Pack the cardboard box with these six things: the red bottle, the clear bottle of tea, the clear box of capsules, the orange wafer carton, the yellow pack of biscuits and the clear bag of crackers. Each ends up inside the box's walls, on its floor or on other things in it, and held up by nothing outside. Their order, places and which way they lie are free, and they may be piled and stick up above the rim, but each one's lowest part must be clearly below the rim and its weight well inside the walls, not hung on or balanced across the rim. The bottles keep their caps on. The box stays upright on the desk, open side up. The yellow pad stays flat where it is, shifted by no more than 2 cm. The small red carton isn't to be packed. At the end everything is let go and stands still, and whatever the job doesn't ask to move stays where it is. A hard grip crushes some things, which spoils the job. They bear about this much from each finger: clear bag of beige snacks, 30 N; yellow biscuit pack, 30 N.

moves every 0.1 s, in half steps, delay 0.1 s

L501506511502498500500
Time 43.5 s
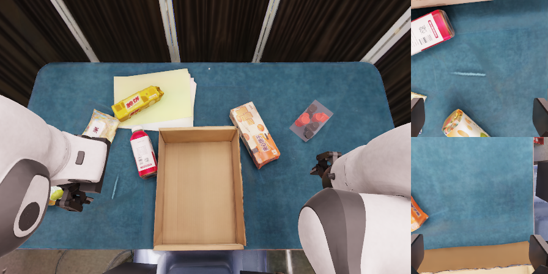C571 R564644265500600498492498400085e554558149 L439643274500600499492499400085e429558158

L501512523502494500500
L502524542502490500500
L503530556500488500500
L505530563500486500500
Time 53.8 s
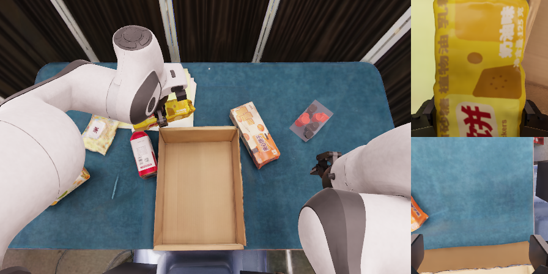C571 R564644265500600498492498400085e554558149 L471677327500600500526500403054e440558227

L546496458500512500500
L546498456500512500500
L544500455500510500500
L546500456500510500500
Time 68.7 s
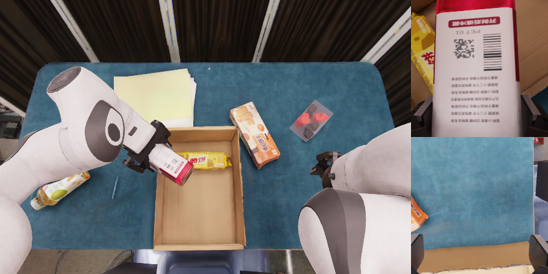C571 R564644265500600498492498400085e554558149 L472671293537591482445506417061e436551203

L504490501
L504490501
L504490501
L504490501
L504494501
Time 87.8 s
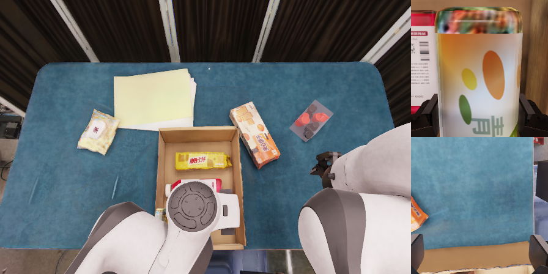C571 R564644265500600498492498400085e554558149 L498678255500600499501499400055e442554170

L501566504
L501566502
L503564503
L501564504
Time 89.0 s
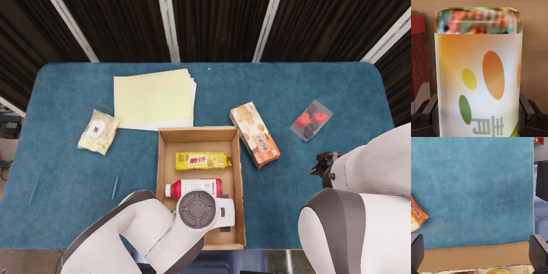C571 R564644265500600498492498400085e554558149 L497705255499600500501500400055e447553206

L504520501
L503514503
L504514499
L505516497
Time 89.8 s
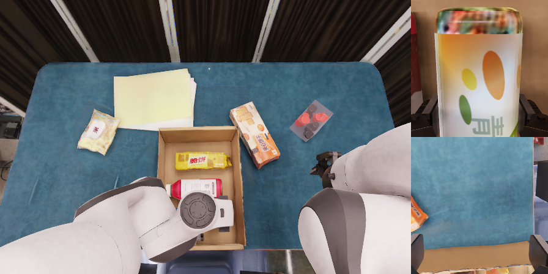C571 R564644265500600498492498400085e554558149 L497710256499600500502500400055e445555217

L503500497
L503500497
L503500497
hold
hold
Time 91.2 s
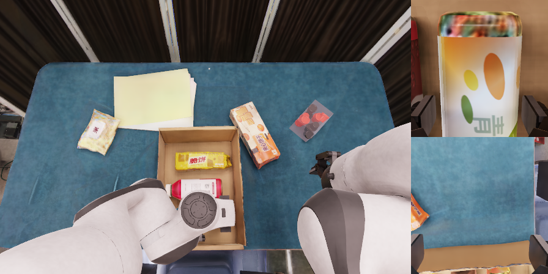C571 R562645266500600499492499400085e554557150 L498706256500600499502499400068e446554209

R457516516 L489430501500502498500
R458514519501502502500 L491428504e509496366
R458514520 L483432510499502496500
R456514520500502500500 L473442518499502496500
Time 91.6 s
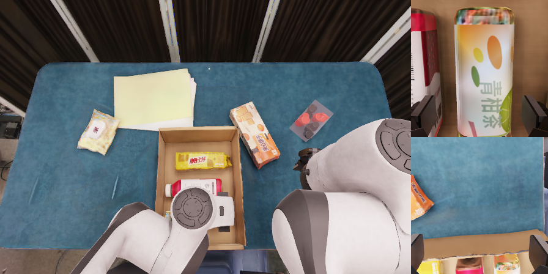C571 R553648269500600500491500400085e554556153 L495692257501600501501501400068e448552185

R456514518 L470448519497502495500
R452514521500504500500 L469456519499504496500
R445516523 L464462522500504494500
R436522525500502500500 L453472532500504492500
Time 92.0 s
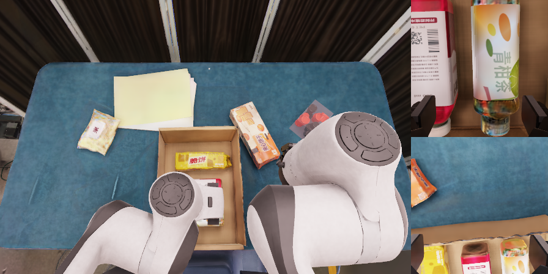C571 R543651273500600500489500401085e553554159 L489682262505600500499500400068e445553175

R436522527500504502500 L449480533498504491500
R439520528 L451488533500504492500
R438518526500504500500 L448492535498506491500
R436520525 L448496535498506491500
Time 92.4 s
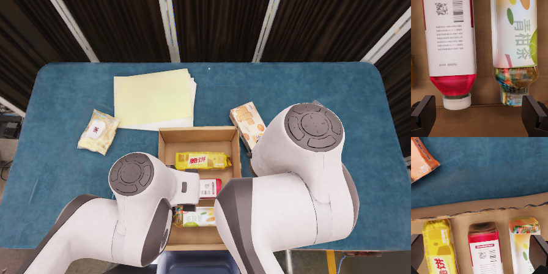C571 R530655278499600500486500401085e552552168 L478679269511599500495500400068e443553175

R436522525500502500500 L450498537498504491500
R439522528500504502500 L450500537500504492500
R439520528 L450500537500506492500
R436518527500504500500 L448502536500506492500
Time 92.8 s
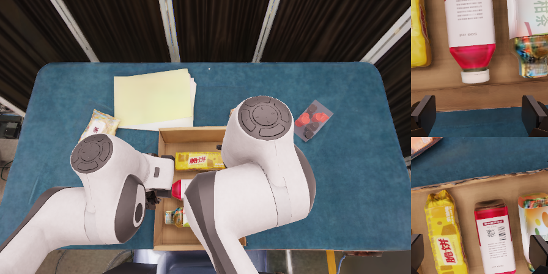C571 R517660283499600500485500401085e550551178 L467679277517599499492500400068e441552181

R436520525 L449502539500506494500
R438522526500502500500 L450504537498506493500
R440522526500504502500 L450504537498504491500
R439520528 L448504536498504491500
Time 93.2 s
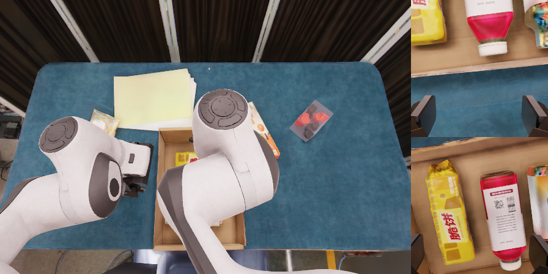C571 R503664288498600500482499402085e548551189 L456679285523597497489500401068e438551190

R440520526502502500500 L448504536498506491500
R438520526502504499500 L452504537498506491500
R438520526 L449506539498504491500
R437520528500502500500 L448508535498504493500
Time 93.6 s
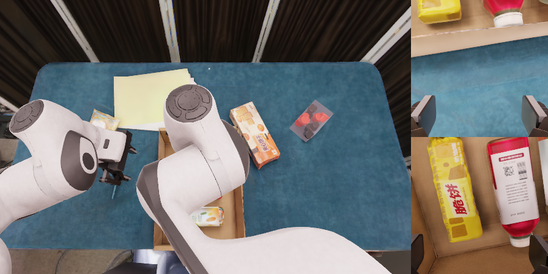C571 R490668293499600501480500402085e546553201 L445681292529596496486500401068e435551199

R439522528 L450508535500506494500
R439522528500504500500 L450506537500506492500
R436520525 L448508536498506491500
R436520527500504500500 L447508538498504491500
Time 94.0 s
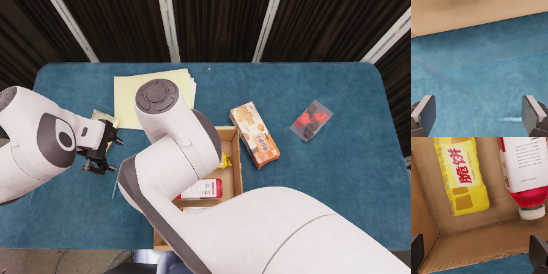C571 R477672298498600501478500402085e543557212 L434682299534594494482500402068e430552209

R440520526 L449508539498504491500
R440520526 L452508535498506491500
R440520526500504500500 L450508537498506491500
R439520528 L450508537498506493500
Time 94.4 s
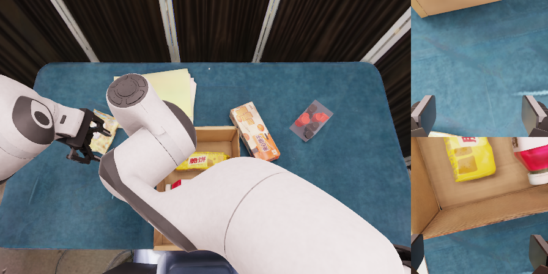C571 R464677303497600501476500403085e538563223 L424684307539592492479500402068e425555220

R439520528 L450506537498506493500
R438520526500504498500 L450506537496504491500
R440520526 L448506536496504491500
R440520526500504500500 L446510536498506491500
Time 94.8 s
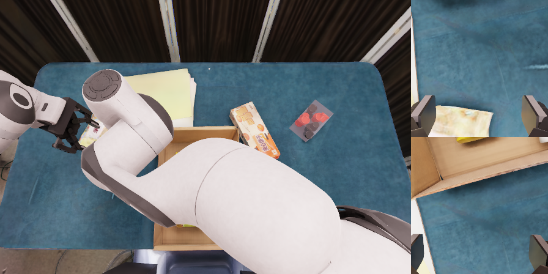C571 R451681308497600501474500403085e532571231 L413686314544589489476499403068e419560229

R439520528 L449508539498506491500
R439520528 L450506537498504491500
R437522528500504498500 L447506538498506493500
R444520525 L453506534498506493500
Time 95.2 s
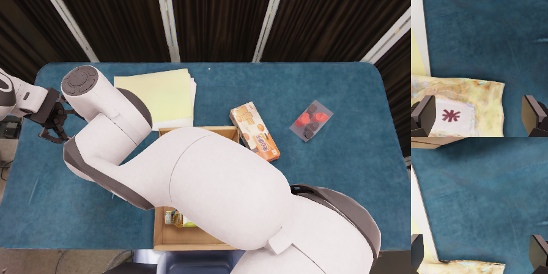C571 R438685313496600501472500404085e525580237 L402687322548587486473500404068e412567238

R453516521 L462506530498504493500
R465510518500502500500 L469506523498502493500
R481506512 L483502512
R485506509 L485500509
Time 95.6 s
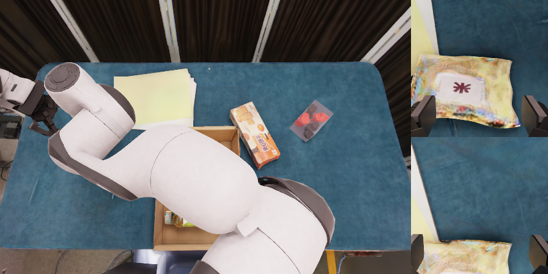C571 R431688317496600501471500404085e519588241 L396689327552584484471499404068e407573244

R484506508 L485500511500504498500
R479508509 L483502512
R484508508500502498500 L483504510
R488506507 L488502507
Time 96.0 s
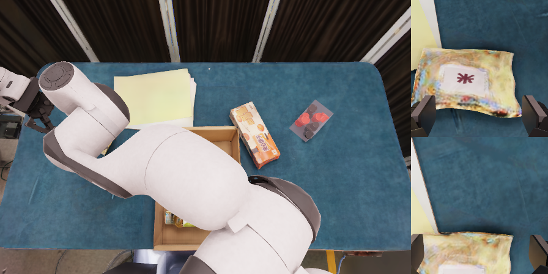C571 R427689318496600501470500405085e516591242 L393689329552584484470500405068e405576246

R488504507 L490500506499502498500
R486506507 L488502507
R488506507 L485504509
R493504504 L493502504
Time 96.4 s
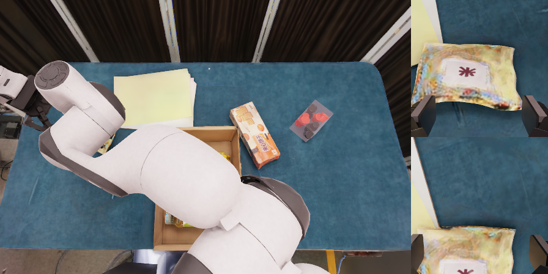C571 R425690319497600501470500405085e514594242 L390689330553583483470500405068e404578247

L498498501
hold
hold
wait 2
R498512501500502500475 L498512500500500498492
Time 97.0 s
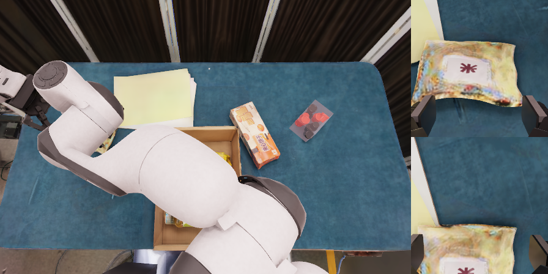C571 R424690319497600501470500405085e514596243 L390689331553583483469500405068e403579248

R498524501500500500475 L498524500500500498492
R495546503500498500479 L495546503500498500495
R493558504500498500489 L494558507
R493564504 L497564505
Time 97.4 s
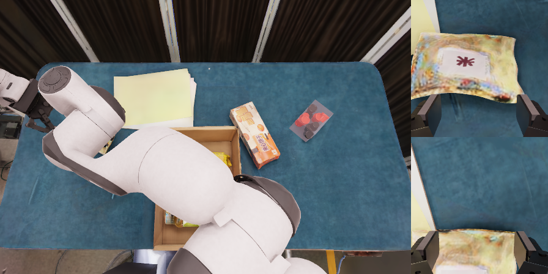C571 R424698319497600501470500405060e512599244 L389697330553583482470499405060e402582250

R495562505 L497562503
R497534503 L499532504
R499528504 L499526504
R498528501 L499528504
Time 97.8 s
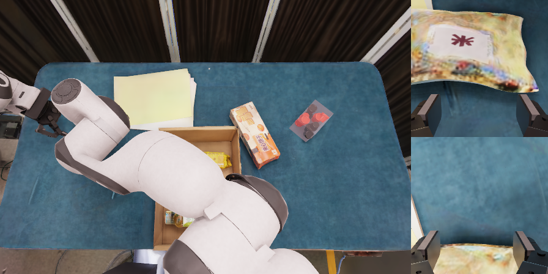C571 R423707320497600501470500405060e510606245 L389706331553583482470499405060e400587253

R498540500 L500540502
R498528501 L501526502
R499514504 L501512504
R500512502 L500512502
